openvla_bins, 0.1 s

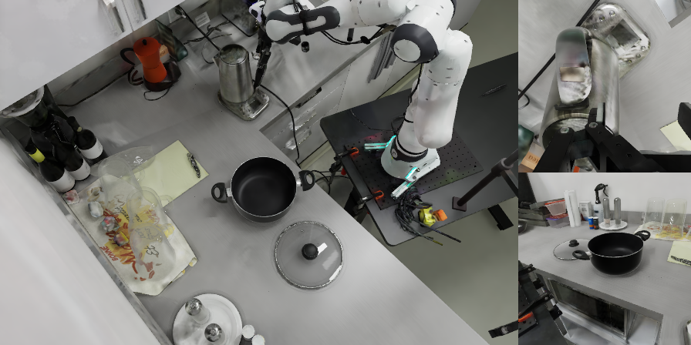R 0 -423 1513, -25 47 84, 6 88 -47, 70. Camera 1447, 0 -45 -89

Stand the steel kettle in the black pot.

128 120 130 128 127 128 203
